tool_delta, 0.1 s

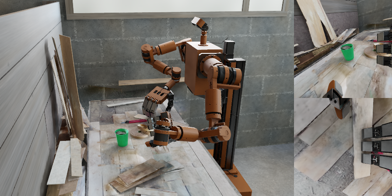R 104 815 1896, 23 93 29, 97 -23 -2, 63, tips -133 -47 136, -161 -115 126, -140 -146 124, -118 -174 117. L 6 741 1406, -93 35 -11, -21 -29 93, 121, tips -132 37 143, -216 178 107, -191 209 105, -161 232 94. Camera 851, 0 34 94, 100 0 0

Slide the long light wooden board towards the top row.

R542430498496496517499t500500500i500500498m500500498r500500500 L500500500500500500500t500500500i500500500m501499501r500500500
